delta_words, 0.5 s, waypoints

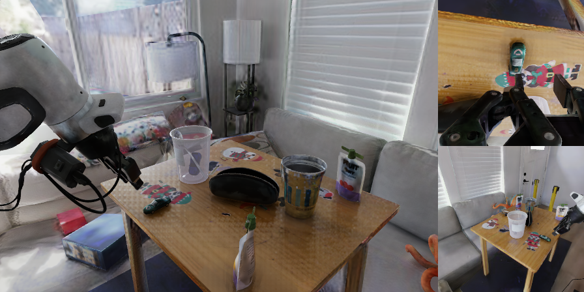R -201 320 586, 31 87 37, -77 -1 64, 41. Camera 411, -1 38 93, 100 2 0

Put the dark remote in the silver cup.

R right 8 down 9 near 15 tipaway 1 cw 3 tipright 1 open 1
